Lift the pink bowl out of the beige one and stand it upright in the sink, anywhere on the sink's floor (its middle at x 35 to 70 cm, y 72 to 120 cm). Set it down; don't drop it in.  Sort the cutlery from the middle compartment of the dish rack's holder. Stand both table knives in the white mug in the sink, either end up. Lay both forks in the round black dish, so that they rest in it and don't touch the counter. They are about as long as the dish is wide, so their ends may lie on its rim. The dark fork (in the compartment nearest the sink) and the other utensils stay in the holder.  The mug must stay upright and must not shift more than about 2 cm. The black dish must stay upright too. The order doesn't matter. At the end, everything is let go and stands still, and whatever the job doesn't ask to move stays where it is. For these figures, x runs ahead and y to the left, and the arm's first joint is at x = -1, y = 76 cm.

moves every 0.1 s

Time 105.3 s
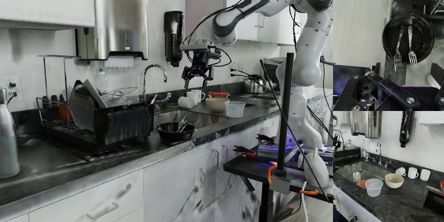C512 R532541557479591465421505561085e657440571

hold
hold
hold
hold
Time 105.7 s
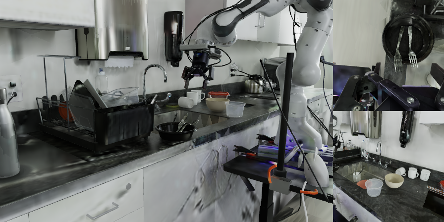C512 R532541557479591465421505561085e657440571

hold
hold
hold
hold
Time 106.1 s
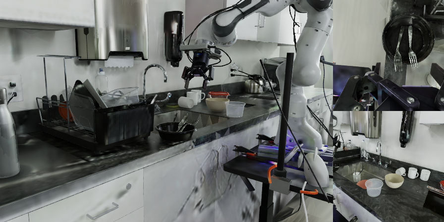C512 R532541557479591465421505561085e657440571

hold
hold
hold
hold
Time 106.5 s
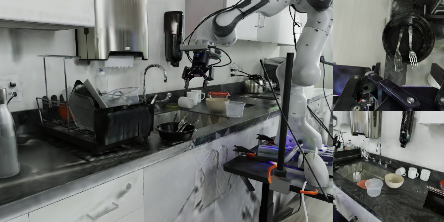C512 R532542557479591465421505561085e657440571

done
